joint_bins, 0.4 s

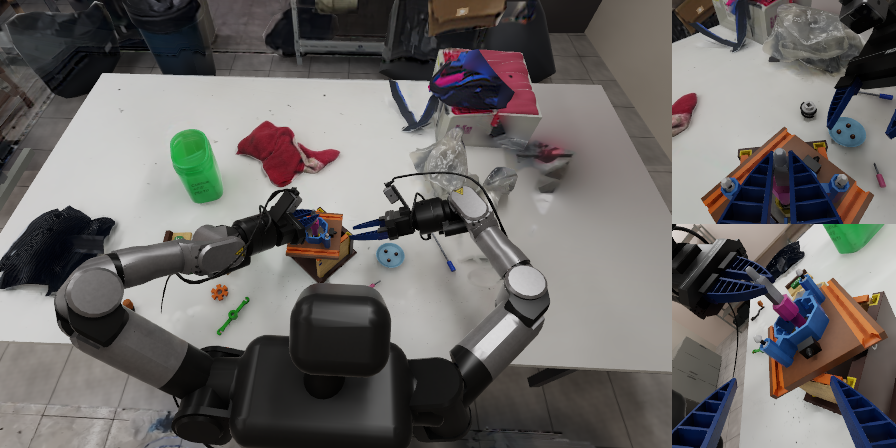R joints -82 -70 73 -73 10 -72 39, 416 -58 184, -10 96 -28, 76 -10 -64, 80. L joints 16 139 28 -131 -29 5 -62, 438 60 226, 62 -66 -42, -73 -68 0, 12. Camera -130 -32 1051, 55 3 -83, 5 -100 0

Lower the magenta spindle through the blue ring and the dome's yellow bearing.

128 128 128 128 128 128 128 201 133 129 129 126 126 133 129 0
